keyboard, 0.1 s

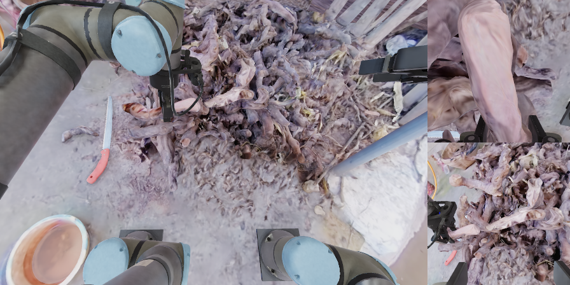R 281 222 256, -59 61 53, 81 49 33, 88. L -149 453 333, -18 97 -17, 30 -11 -95, 45. Camera 803, 1 89 45, 100 -1 0

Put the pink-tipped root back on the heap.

L> f2 x39
